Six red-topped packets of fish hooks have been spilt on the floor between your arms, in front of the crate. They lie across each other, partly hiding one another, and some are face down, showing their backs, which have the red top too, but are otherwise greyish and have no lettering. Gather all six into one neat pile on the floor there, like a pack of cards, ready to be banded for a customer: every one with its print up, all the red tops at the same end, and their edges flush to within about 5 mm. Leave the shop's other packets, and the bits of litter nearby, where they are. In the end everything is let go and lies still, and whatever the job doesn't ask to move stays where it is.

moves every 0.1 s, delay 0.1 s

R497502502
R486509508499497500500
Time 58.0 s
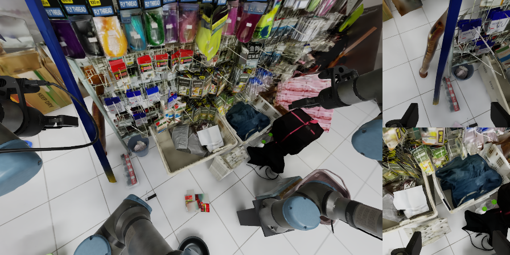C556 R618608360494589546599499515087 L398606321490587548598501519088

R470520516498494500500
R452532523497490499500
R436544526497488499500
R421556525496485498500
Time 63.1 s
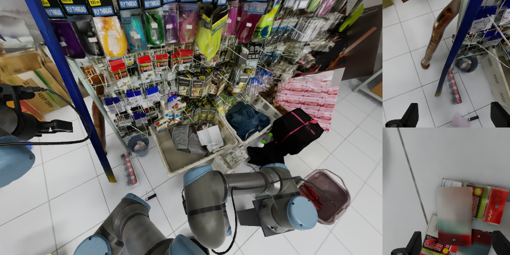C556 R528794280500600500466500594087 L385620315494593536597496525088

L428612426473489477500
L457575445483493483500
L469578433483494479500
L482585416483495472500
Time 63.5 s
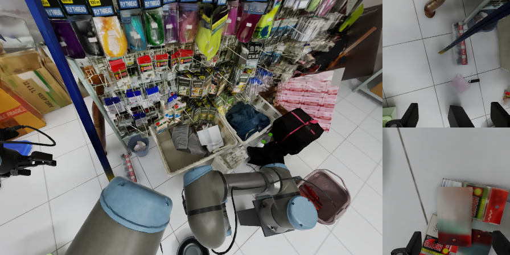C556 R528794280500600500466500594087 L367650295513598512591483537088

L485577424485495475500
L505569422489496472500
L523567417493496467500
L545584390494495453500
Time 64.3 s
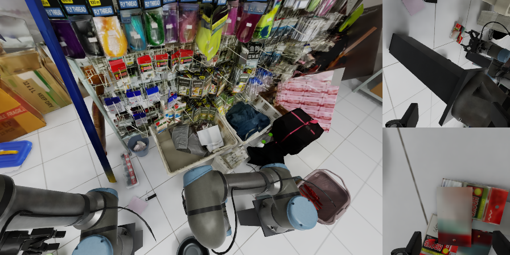C556 R528794280500600500466500594087 L389700233588547504540420545088

L556509473517496473500
L543503484515497480500
L526501492509498488500
L512500497504499495500
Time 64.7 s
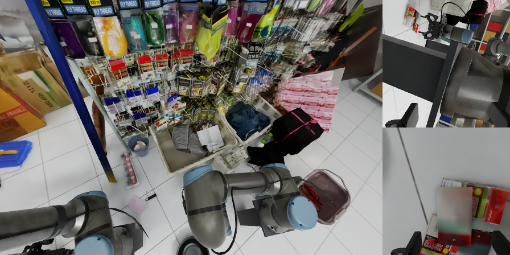C556 R528794280500600500466500594087 L406702226597519514514406530088

L503500499
hold
hold
hold
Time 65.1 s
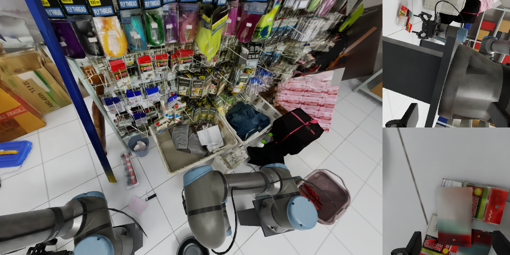C556 R528794280500600500466500594087 L406702226597518514513405530088

L499504503
L497516511502501500500
L495533525503502501500
L495550539505504501500
L501565553505504502500
L511576563506505501500
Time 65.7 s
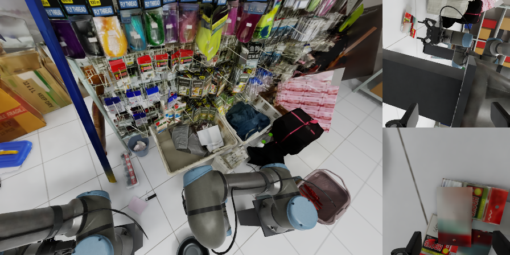C556 R528794280500600500466500594087 L405718238598518512515404524088

L525583571507505501500
L541587573508506501500
L557587570508506501500
L573583561508506500500
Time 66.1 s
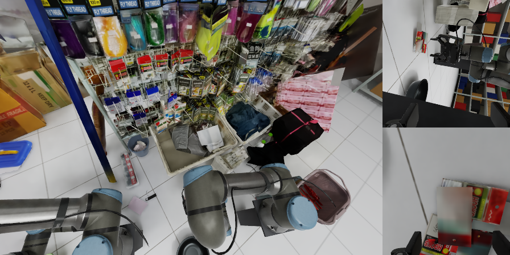C556 R528794280500600500466500594087 L418748263598519507518403515088

L583575549508506499500
L588566536508506499500
L584555523506505499500
L575543511505504499500
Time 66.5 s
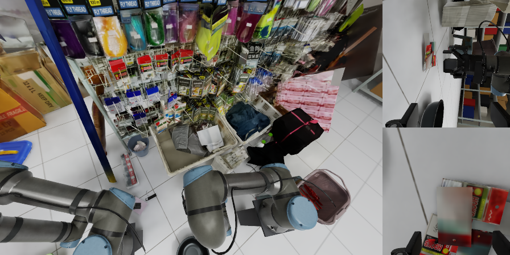C556 R528794280500600500466500594087 L448773278598518502518402504088

L559530503504503499500
L538518500503502500500
L517508500
L504502500
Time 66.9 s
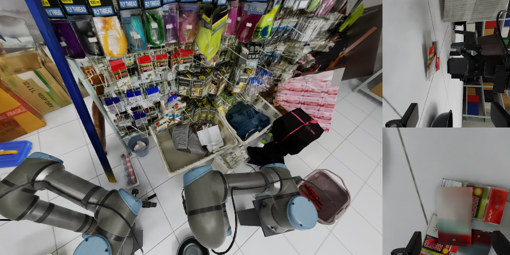C556 R528794280500600500466500594087 L464781278598517500517402500088

hold
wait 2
R502509501502500501500
R507529503507500503500
R512546505511500505500
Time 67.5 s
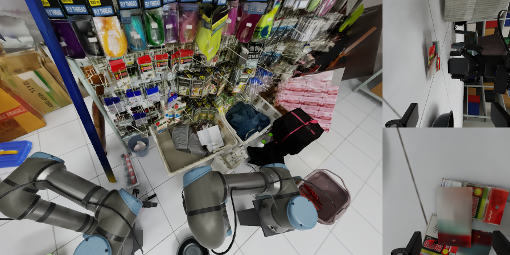C556 R528798280499600502466497594087 L464781278598517500517402500088

R513543506511500505500
R508523504506500503500
R503506502
hold
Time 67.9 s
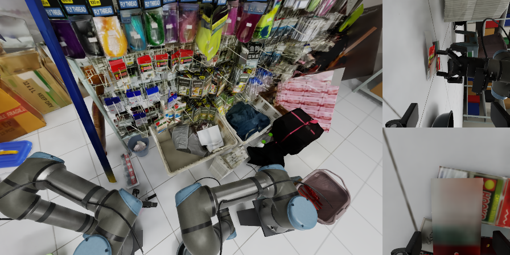C556 R532809282494599512466487593087 L464781278598517500517402500088

hold
hold
R500500500500500500488
R499500500500500500488
R499500499500500500482
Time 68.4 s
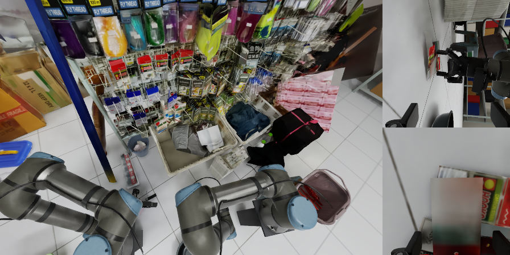C556 R532809282494599512466487593076 L464781278598517500517402500088

R499500499500500500492
R500500500500500500488
R500500500500500500494
R500500500500500500488
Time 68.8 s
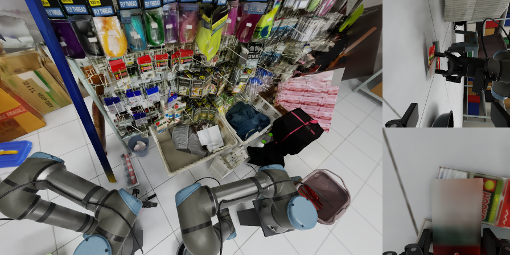C556 R532809282494599512466487593063 L464781278598517500517402500088

R500500500500500500494
R500500500500500500487
R500500501500500500491
R500500501500500500490
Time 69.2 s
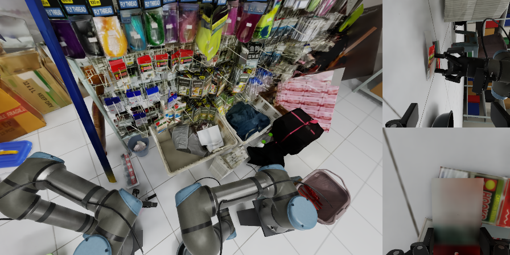C556 R532808282494599512466487593059 L464781278598517500517402500088

R500500501500500500490
R500499500
hold
R500492500
R501486500
R501472500
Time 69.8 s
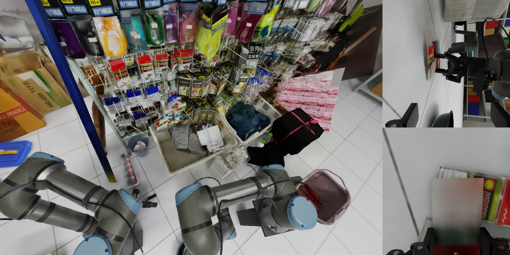C556 R531806282494599512466487593059 L464781278598517500517402500088

R500464500
R500473500
R500488500
hold
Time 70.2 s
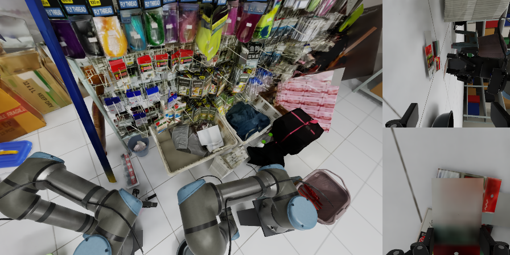C556 R532797282494599512466487593059 L464781278598517500517402500088

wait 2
R489501498499503501490
R460502492496508502490
R419498487492515505490
R386486486488520507490
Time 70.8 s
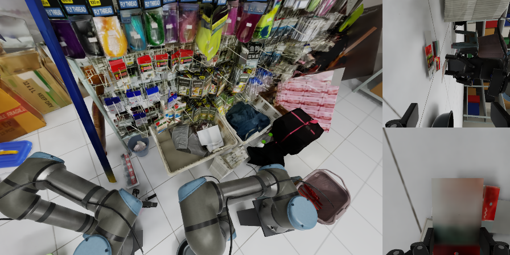C556 R520798280493599508474490596059 L464781278598517500517402500088

R374470492487521508490
R386460499489519507490
R420465503493513505490
R462481503496507502490
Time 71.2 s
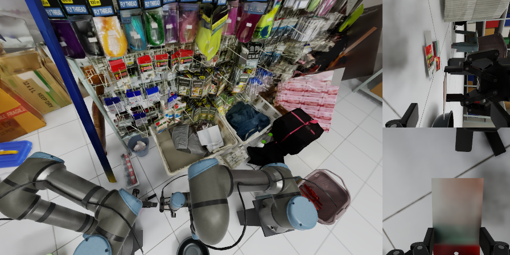C556 R483788278486599498496501600059 L464781278598517500517402500088

R490494501
hold
hold
hold
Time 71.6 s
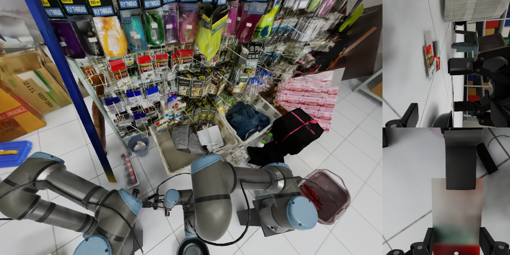C556 R477785278485599496499504600059 L464781278598517500517402500088

L500500500500500500460
L500500500500500500460
L500500500500500500460
L500500500500500500460
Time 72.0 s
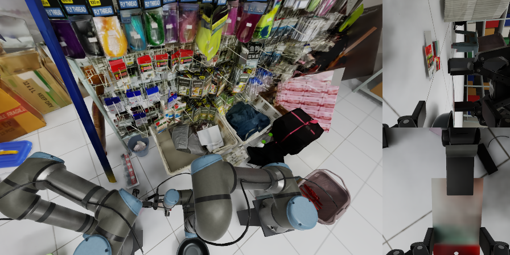C556 R477785278485599496499504600059 L464781278598517500517402500056

L500500500500500500460
L500500500500500500460
L500500500500500500466
L500500500500500500481
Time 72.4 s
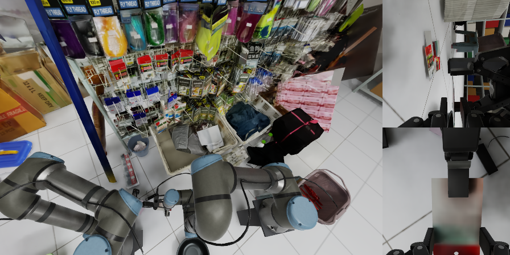C556 R477785278485599496499504600059 L464781278598517500517402500008

L500501500500500500492
hold
hold
hold
R500500500500500500518
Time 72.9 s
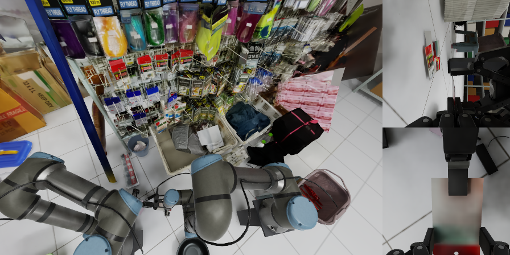C556 R477785278485599496499504600059 L464781278598517500517402500003

R500500500500500500518
R500500500500500500518
R500500500500500500510
R502491500
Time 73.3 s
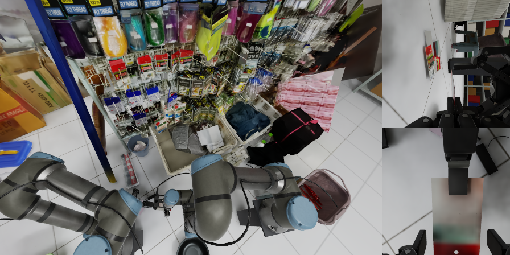C556 R477785278485599496499504600077 L464781278598517500517402500003

R503483500
R497466500
R489456500
R489466500
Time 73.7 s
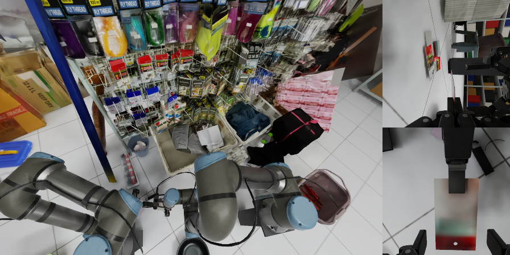C556 R476775278485599496500504600077 L464781278598517500517402500003

R495485500
hold
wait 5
R500500500497522500500 L500500500522504500497
R500500500493544499500 L500500500544508500497
